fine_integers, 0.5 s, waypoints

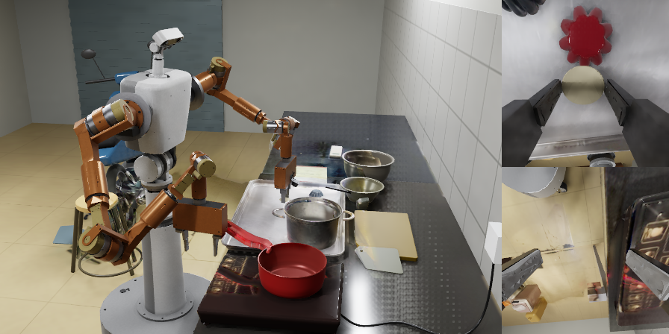R 343 -464 96, 0 -2 -100, 100 2 0, 84. L 443 95 50, 1 0 -100, 0 -100 0, 43. Camera 940 -1679 848, -32 88 -34, 94 34 0
34336,-46428,9588,21908,22358,-172,8394,44253,9470,5049,31392,44,83,4302

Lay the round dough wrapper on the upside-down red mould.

34338,-46429,9590,21904,22372,-193,8394,46132,9237,4873,31341,-138,100,4091
